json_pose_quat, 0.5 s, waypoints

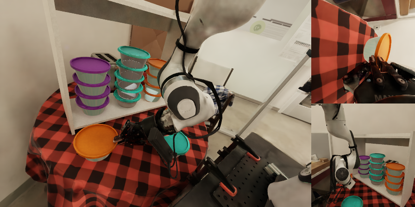R 451 259 92, 41 68 -61, 32 52 79, 11. Camera 178 415 494, 57 -61 -56, -59 -77 24
{"arm": {"position": [0.451, 0.259, 0.092], "rotation": [0.119, 0.241, 0.864, 0.425], "gripper": 0.011}}

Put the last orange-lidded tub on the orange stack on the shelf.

{"arm": {"position": [0.451, 0.131, 0.240], "rotation": [0.146, 0.299, 0.845, 0.418], "gripper": 0.000}}
